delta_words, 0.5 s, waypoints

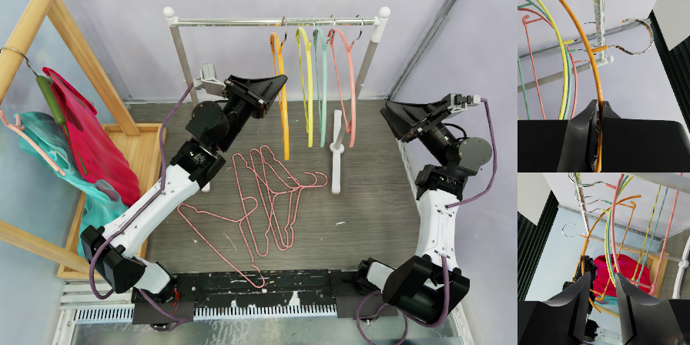R 305 510 431, -59 -22 78, 6 95 31, 31. L 47 449 456, 53 -25 81, 0 -95 -30, 6. Camera 947, 1 89 46, 100 -1 0

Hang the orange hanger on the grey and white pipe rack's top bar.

R right 0 tipaway 0 open 1 L right 9 up 6 near 3 tipaway 3 cw 3 tipright 1 close 6
